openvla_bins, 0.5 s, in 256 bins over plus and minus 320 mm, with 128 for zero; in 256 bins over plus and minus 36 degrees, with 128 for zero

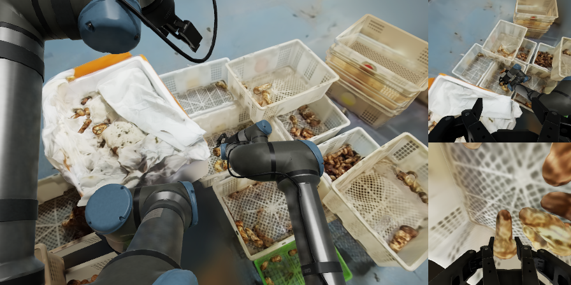R 17 49 1346, -69 39 61, 44 89 -8, 41. L -77 -243 611, 29 13 95, 79 52 -31, 88. Camera 1250, 0 -52 -85

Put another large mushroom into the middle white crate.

123 131 132 128 128 128 120 128 128 128 128 128 128 255
